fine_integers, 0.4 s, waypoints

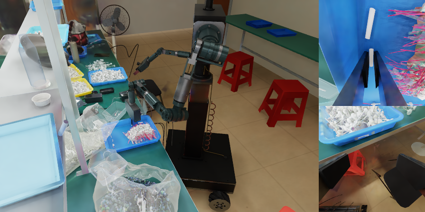R 596 -418 52, 74 -1 -68, -1 -100 0, 80. L 460 271 15, 1 1 -100, -58 82 0, 8. Base. Camera 134 1404 954, 11 -82 -56, -99 -14 0
59603,-41841,5189,28718,-169,12594,8000,46006,27095,1487,-9484,29868,74,768,0,0,0

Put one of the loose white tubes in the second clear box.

59593,-41858,5185,28722,-165,12590,8000,45878,26798,2175,-9532,29867,-36,96,0,0,10
